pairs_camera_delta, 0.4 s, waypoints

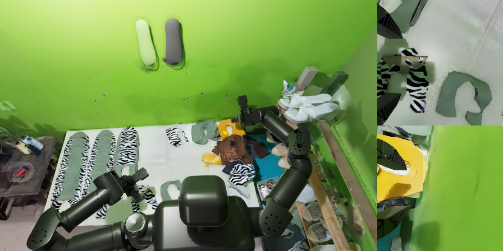R 324 -39 1327, -1 4 100, 98 -21 2, 68. L -271 366 1160, 23 41 88, 52 71 -47, 94. Camera 1233, -1 -54 -84

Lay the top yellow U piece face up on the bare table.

R: position x=+0 y=+0 z=+0 rotation rx=+0.1 ry=+0.0 rz=+0.0 grip=+1 | L: position x=-60 y=-18 z=-22 rotation rx=+1.4 ry=+1.0 rz=-2.7
